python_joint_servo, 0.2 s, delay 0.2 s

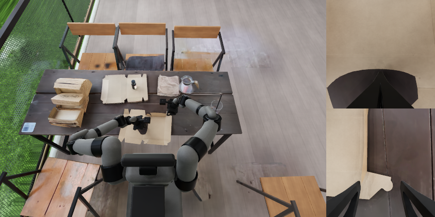R joints -63 32 -81 -69 29 16 -49, 475 -105 50, -5 41 -91, 99 -8 -9, 59. L joints -30 54 -59 -109 4 16 -46, 365 63 15, -4 -57 -82, -100 9 -1, 0. Camera -126 -35 1210, 47 -2 -88, -1 -100 2
right.servo_j([-1.091, 0.550, -1.411, -1.211, 0.505, 0.280, -0.855])
right.gripper.move(0.059)
left.servo_j([-0.515, 0.934, -1.023, -1.897, 0.073, 0.286, -0.806])
left.gripper.move(0.000)

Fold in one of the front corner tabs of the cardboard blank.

right.servo_j([-1.050, 0.565, -1.414, -1.198, 0.482, 0.233, -0.841])
right.gripper.move(0.060)
